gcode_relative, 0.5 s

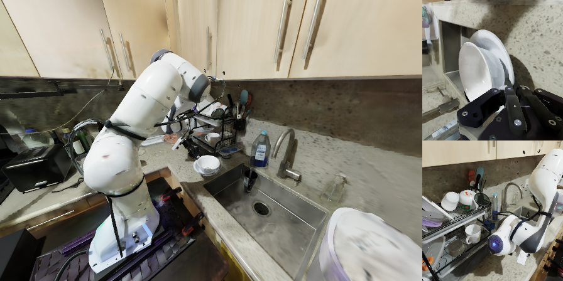R 417 160 84, 6 -72 -69, -8 68 -73, 7. Camera -9 -413 561, 62 66 -42, 73 -68 1

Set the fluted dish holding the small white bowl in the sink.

G91 G1 X11.9 Y-60.4 Z-4.8 A-0.2 B0.1 C-3.1 S0.0
